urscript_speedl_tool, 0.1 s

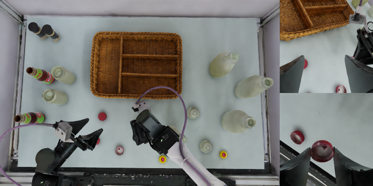R -6 944 -80, -48 87 7, 83 43 35, 37. L -178 830 -33, 60 24 76, 78 -41 -48, 70. Camera 1008, 0 99 11, 100 0 0

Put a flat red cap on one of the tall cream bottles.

speedl(in_tool([0.060, -0.084, -0.023, 0.57, 0.00, 0.38]), a=5) # right
rq_move(176) # right
speedl(in_tool([-0.001, 0.037, 0.023, -0.64, 0.24, 0.17]), a=5) # left
rq_move(46) # left
